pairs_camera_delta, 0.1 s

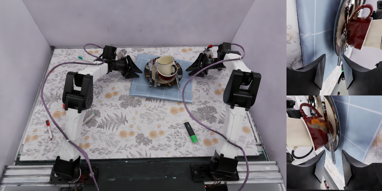R 258 -136 977, -79 0 61, 53 51 68, 35. L -27 -127 992, 84 2 55, 48 -52 -71, 35. Camera 831, 1 -52 -86

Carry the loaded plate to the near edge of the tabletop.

R: position x=-2 y=+10 z=+11 rotation rx=-1.0 ry=-4.3 rz=+0.8 grip=+1 | L: position x=+0 y=+0 z=+0 rotation rx=+0.0 ry=+0.1 rz=+0.0 grip=+1
